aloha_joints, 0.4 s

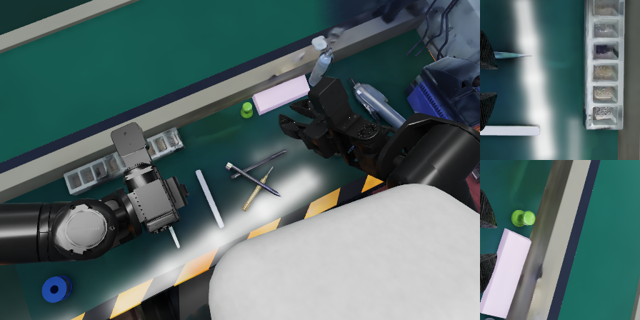R joints -6 -25 21 -140 -30 82 -3, 417 -67 124, 58 40 -71, 62 -78 6, 26. L joints -92 66 -131 -148 138 -24 72, 256 199 93, 16 6 -98, 35 -94 0, 23. Camera 148 58 846, 23 -2 -97, -7 -100 0
[-1.601, 1.152, -2.290, -2.580, 2.417, -0.415, 1.250, 0.25, -0.105, -0.433, 0.359, -2.441, -0.517, 1.431, -0.057, 0.28]

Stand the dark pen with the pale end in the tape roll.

[-1.601, 1.152, -2.290, -2.580, 2.417, -0.415, 1.250, 0.26, -0.192, -0.610, 0.613, -2.423, -0.893, 1.347, -0.348, 0.29]
